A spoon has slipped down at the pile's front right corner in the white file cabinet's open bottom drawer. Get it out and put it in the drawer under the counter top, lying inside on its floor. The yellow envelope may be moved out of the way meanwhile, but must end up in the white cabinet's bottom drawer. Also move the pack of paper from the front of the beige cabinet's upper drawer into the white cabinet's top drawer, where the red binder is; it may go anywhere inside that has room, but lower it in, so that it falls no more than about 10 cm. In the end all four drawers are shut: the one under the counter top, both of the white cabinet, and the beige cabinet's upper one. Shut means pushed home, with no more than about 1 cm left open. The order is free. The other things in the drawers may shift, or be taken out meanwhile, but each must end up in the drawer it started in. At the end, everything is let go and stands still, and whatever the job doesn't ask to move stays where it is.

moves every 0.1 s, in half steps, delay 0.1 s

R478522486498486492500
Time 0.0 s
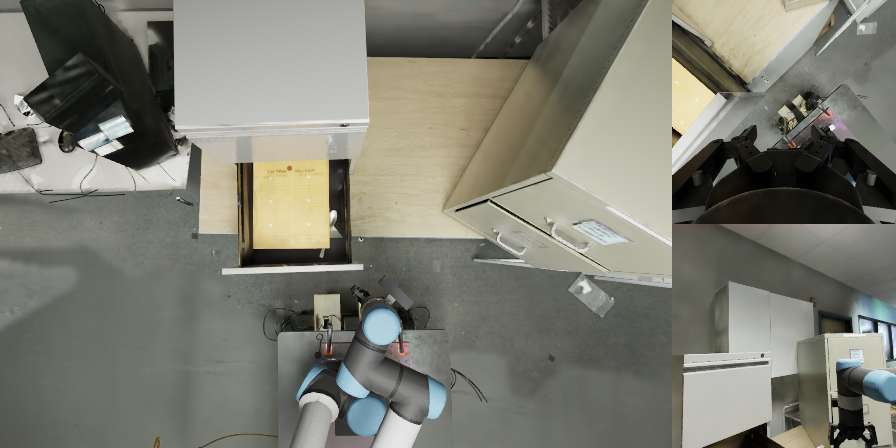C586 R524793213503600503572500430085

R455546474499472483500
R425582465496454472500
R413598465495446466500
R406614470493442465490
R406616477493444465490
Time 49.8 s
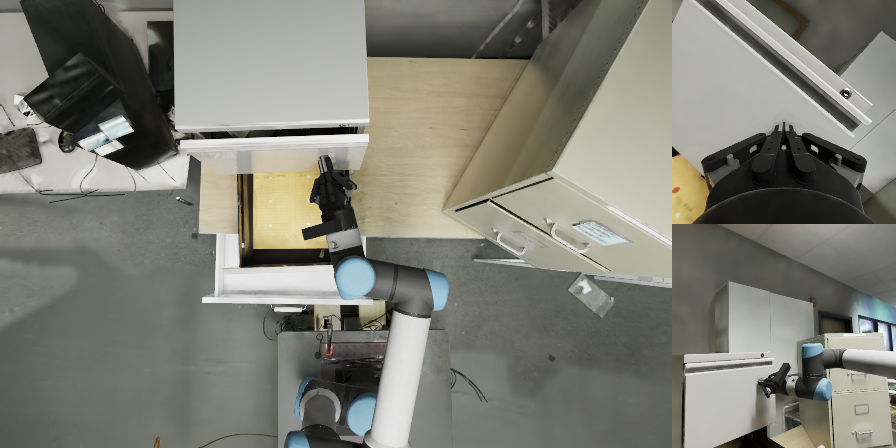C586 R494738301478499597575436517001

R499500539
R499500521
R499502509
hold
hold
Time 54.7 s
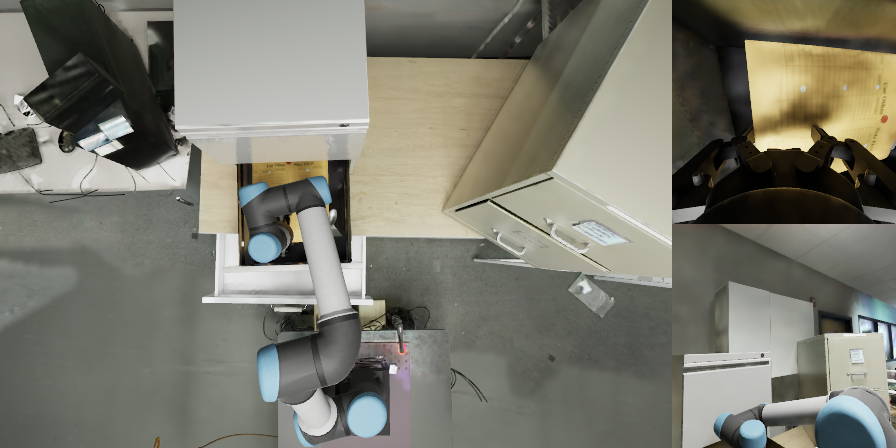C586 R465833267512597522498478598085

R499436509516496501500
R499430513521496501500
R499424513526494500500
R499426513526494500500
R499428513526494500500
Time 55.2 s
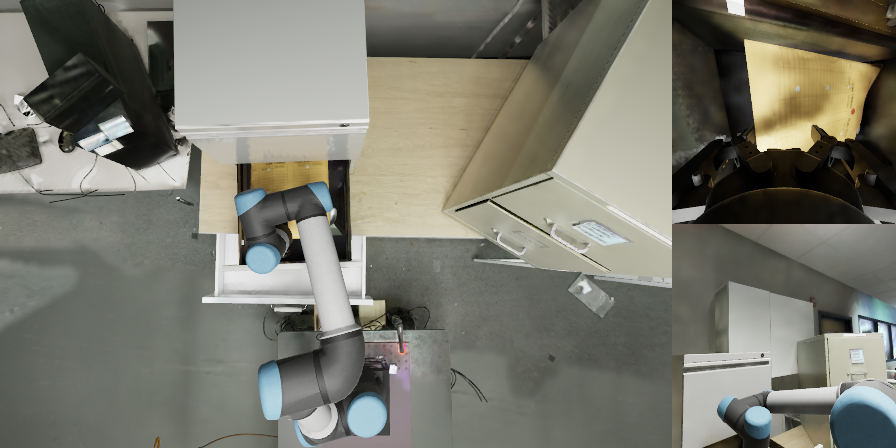C586 R465820269511593535495466594085

R498430515527494503500
R497432517527494503500
R497432520527494503500
R498436518528496501500
R499438516529496502500
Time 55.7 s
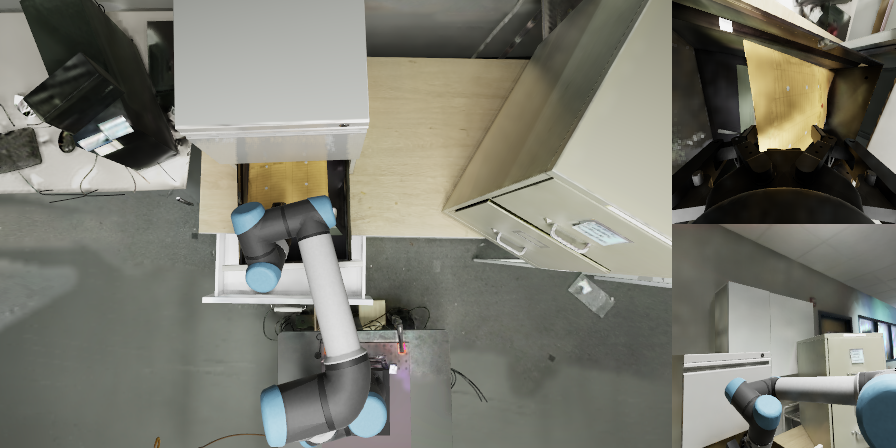C586 R464805273508584553491448585085

R500444512527496503490
R499448509527496503490
R500452504525496501482
R501454503525496501491
R501458503522496502485
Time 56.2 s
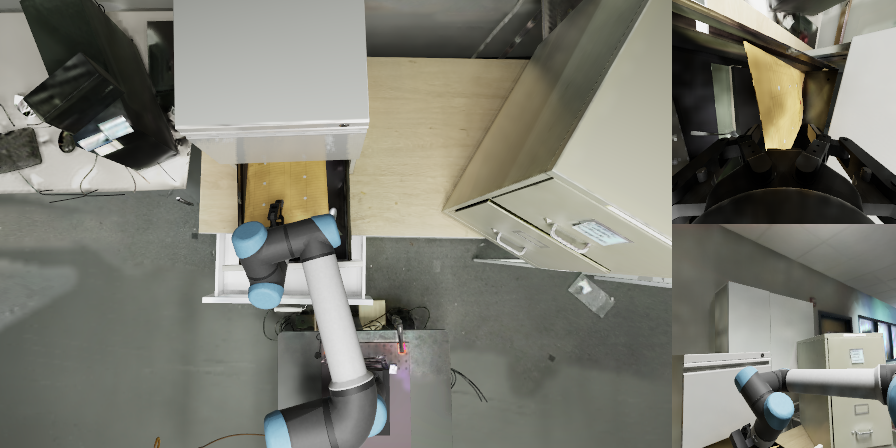C586 R464793276505572570489431572071

R501462503522496502492
R502474501513498501460
R501486498507498500460
R501496498502500501460
R501498498502500501460
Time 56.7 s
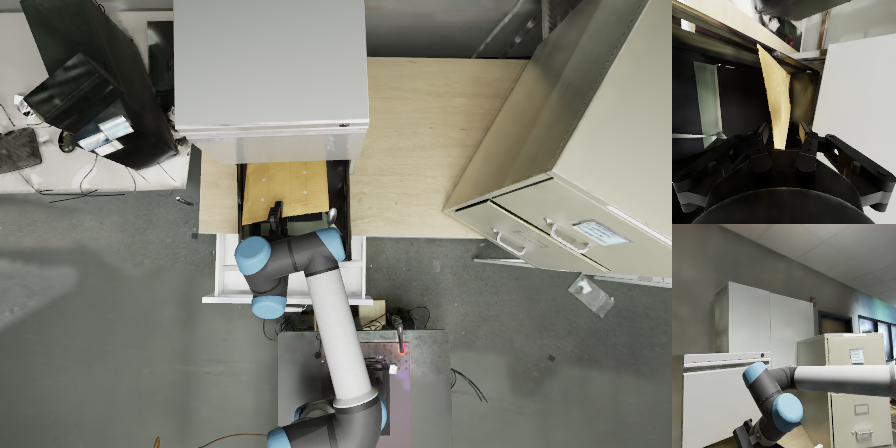C586 R464788276503563577489423563042

R503496499500500500466
R503496499500500500481
R501496498500500500490
R500498500502500501495
R500500500500500500495
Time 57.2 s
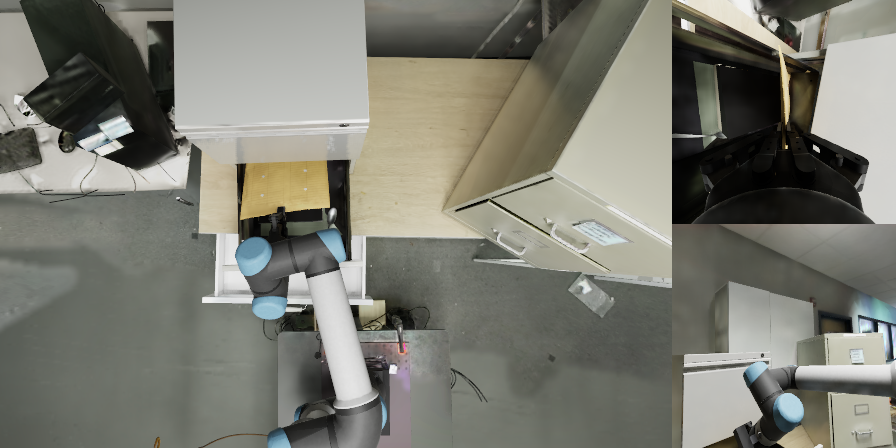C586 R464788276502563577489423563005

R500500500500500500495
hold
hold
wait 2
R498484496
R496464491
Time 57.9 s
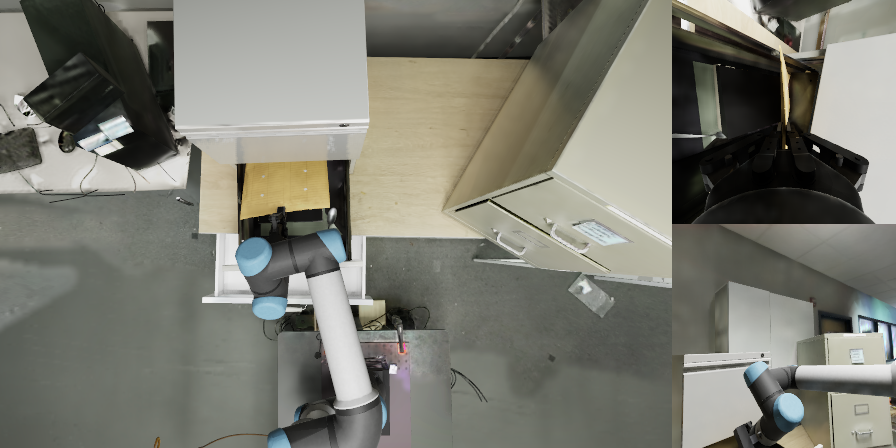C586 R464787276502563577489423563005

R496452488
R496452488
R497468493
R497484498
R497494501
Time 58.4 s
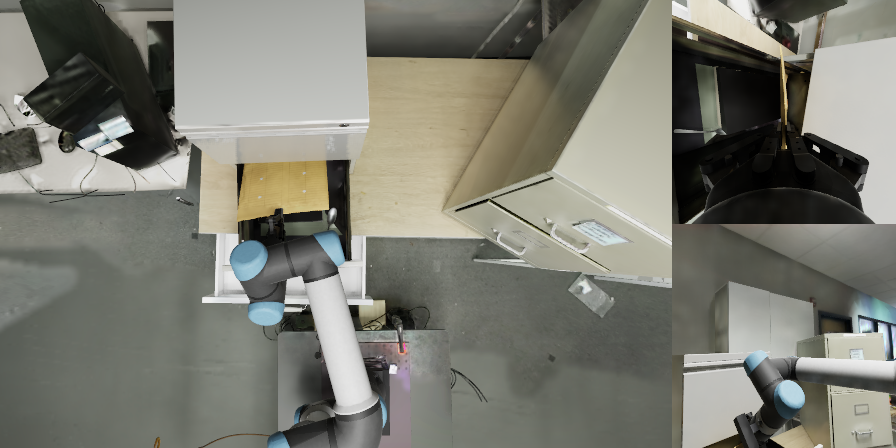C586 R464780274503564577489423563005

R497496501
R500496500
hold
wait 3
R502486482509502501495
R504474463518504502495
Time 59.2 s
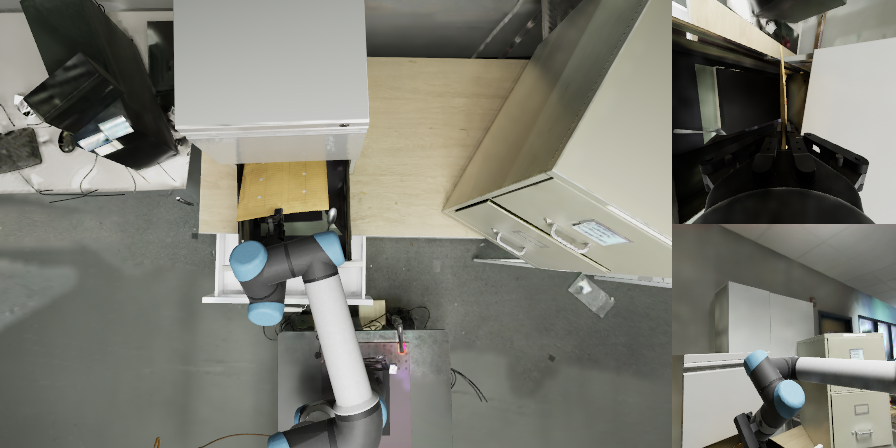C586 R464779274503563578489423563005

R508470423527504503495
R511474399531504503495
R515484370534504502495
R517488360534504502495
R515496351533502504495
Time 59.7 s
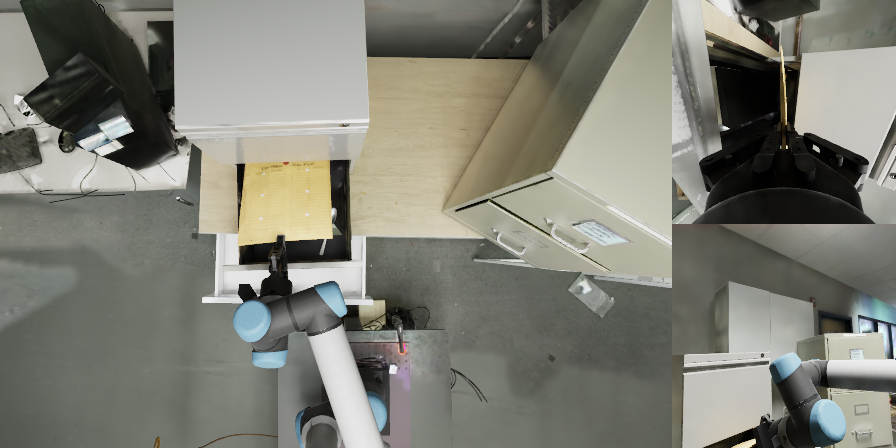C586 R466774253504544590492411545005

R512496349533498504495
R506494358536494503495
R504490366537492502495
R498478393541490502495
R493468413544488501495
